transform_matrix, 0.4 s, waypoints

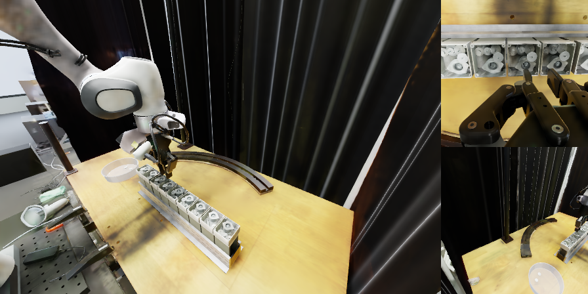R 454 -77 159, 1 2 -100, -6 100 2, 28. Camera 250 -518 501, 65 58 -48, 66 -75 -2
matrix: -0.998 -0.056 0.012 0.454 -0.056 0.998 0.022 -0.077 -0.014 0.021 -1.000 0.159; gripper: 0.028

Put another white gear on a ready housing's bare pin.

matrix: -0.999 -0.040 -0.004 0.434 -0.040 0.999 -0.002 0.097 0.004 -0.002 -1.000 0.166; gripper: 0.027
